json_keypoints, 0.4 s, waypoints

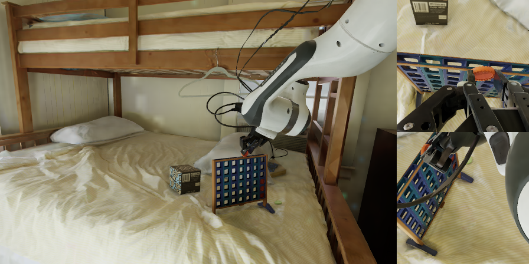R 658 -131 371, 56 -22 -80, -28 -96 7, 29. Camera 193 593 609, 70 -68 -20, -69 -72 4
{"arm": {"points": [590.5, -104.8, 466.6, 664.4, -107.4, 368.9, 650.7, -154.7, 372.3]}}

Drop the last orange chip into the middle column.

{"arm": {"points": [610.9, -108.2, 466.2, 684.8, -128.0, 373.2, 677.5, -146.6, 373.5]}}
